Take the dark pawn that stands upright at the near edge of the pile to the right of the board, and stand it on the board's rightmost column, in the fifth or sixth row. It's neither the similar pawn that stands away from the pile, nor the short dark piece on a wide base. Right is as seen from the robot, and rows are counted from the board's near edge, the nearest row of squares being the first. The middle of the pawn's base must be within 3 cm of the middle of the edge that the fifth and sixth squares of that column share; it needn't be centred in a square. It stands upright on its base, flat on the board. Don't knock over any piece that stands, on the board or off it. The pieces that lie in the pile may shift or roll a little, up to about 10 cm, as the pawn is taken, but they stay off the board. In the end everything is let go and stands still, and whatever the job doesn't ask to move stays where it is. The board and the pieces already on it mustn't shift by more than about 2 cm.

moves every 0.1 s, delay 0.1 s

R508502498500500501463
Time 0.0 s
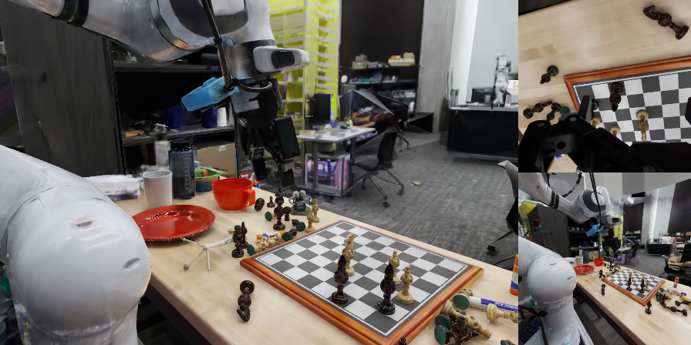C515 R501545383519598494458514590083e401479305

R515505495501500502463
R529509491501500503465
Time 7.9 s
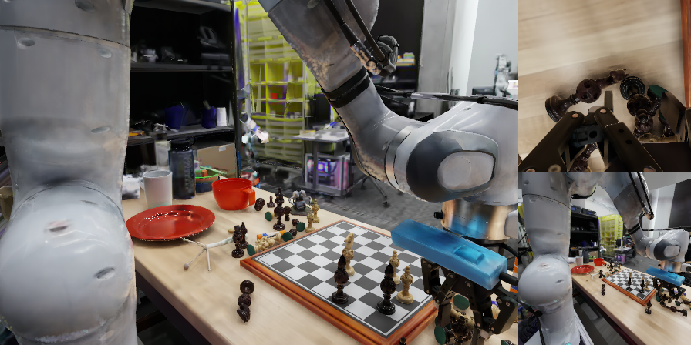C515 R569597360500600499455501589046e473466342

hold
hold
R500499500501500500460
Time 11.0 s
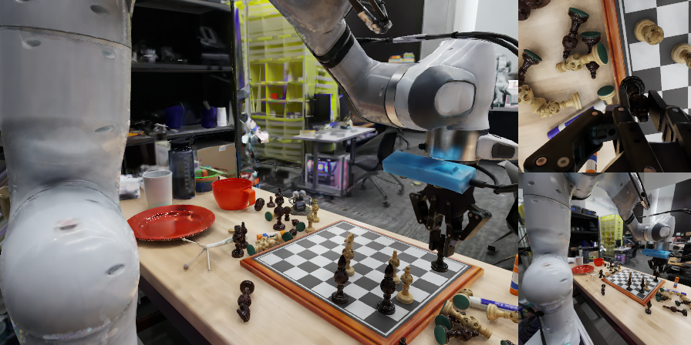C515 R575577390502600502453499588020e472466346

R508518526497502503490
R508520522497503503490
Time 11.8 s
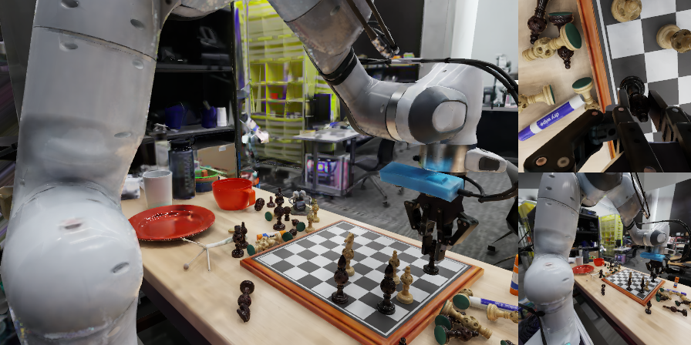C515 R577585400500600500453500588020e479470352

R505513509
R504513509
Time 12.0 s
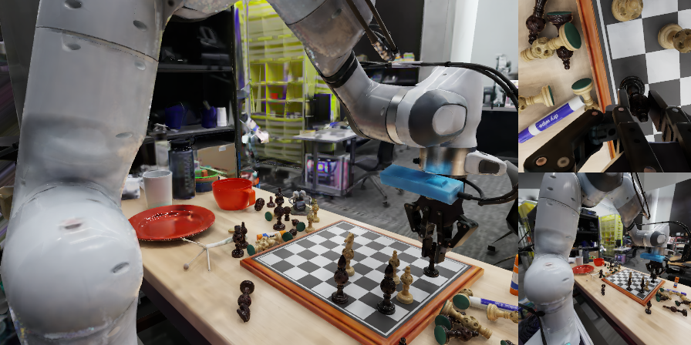C515 R578586400500600500453500588020e480471353

R504510509
R504508509
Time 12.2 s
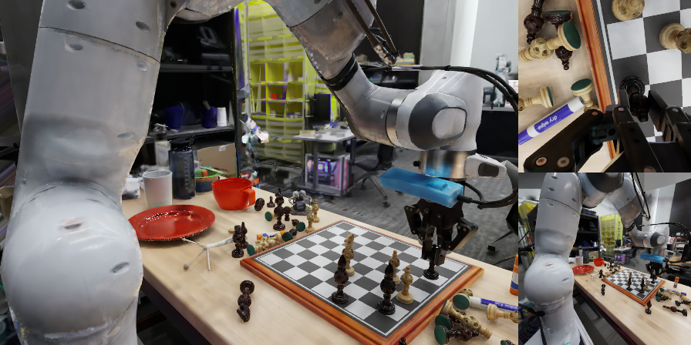C515 R578588400500600500453500588020e481471353

R503505509
R503504508
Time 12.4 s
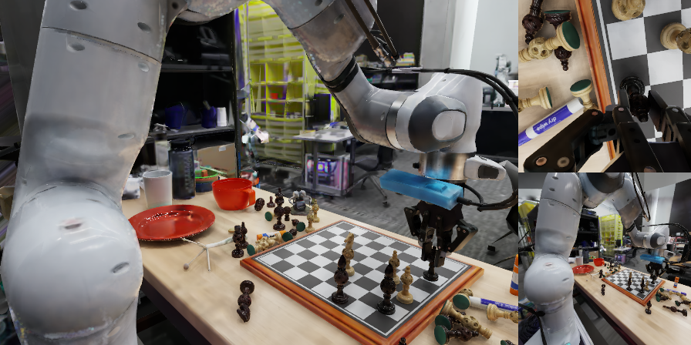C515 R578588400500600500453500588020e481471353

R503503508
R503503508
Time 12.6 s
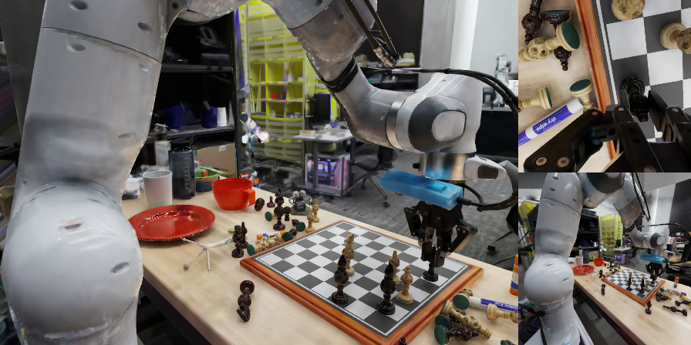C515 R578588401500600500453500588020e481471353

R503503507
R503503505
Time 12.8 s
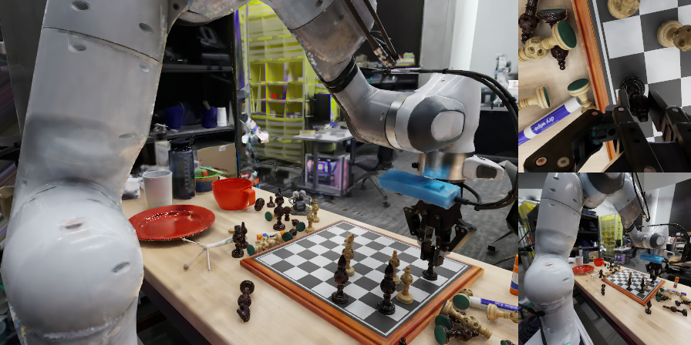C515 R578588401500600500454500589020e481472354

R503503501
R503501498
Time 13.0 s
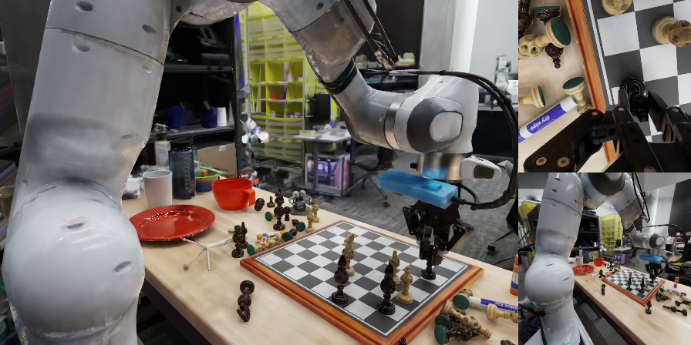C515 R578589403500600500455500589020e482472355

R502500497
R501499498
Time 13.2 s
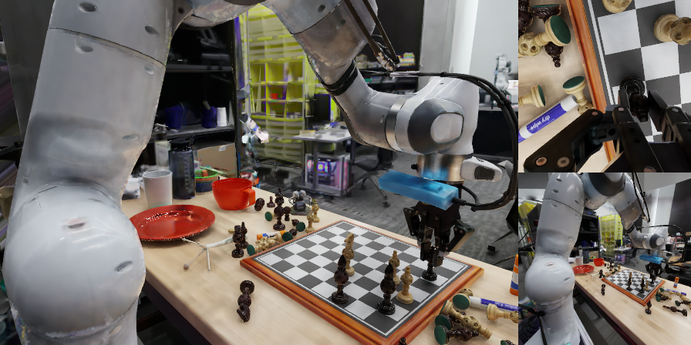C515 R579589403500600500455500589020e482473355

R499498499
R498499500
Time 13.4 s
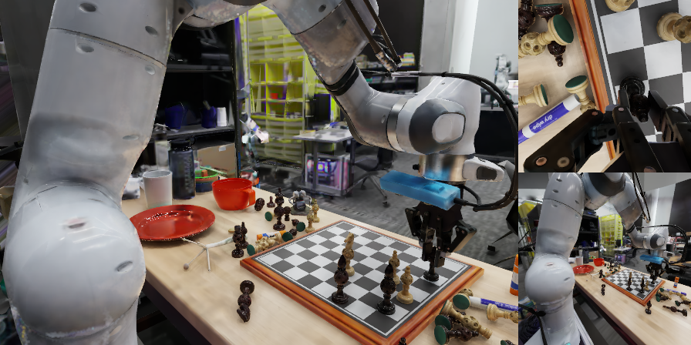C515 R579589403500600499455501590020e482473355

R498499500
R498499499
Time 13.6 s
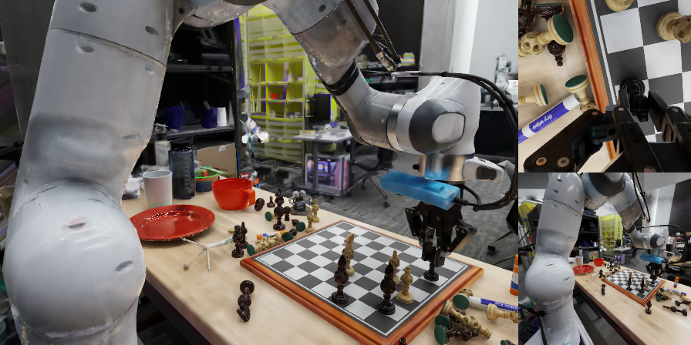C515 R579589403500600499455501589020e482473355

R498499499
R498499499
R498499499
R498499499
R498499499
R498499499
R498499499
R498499499
R498499499
R499502499
R499505499
R499506500
R500509500
R501511501
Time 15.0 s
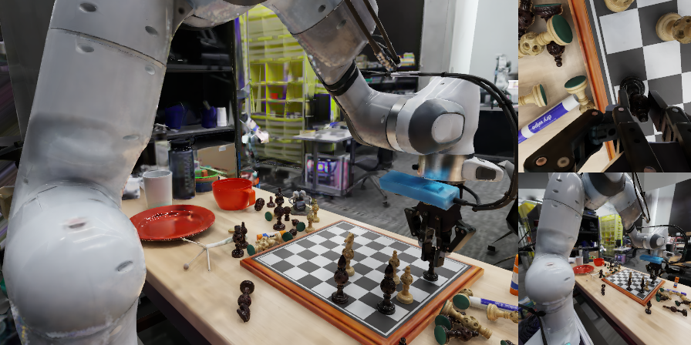C515 R579590403500600499455501589020e482473355

R501512501
R503514502
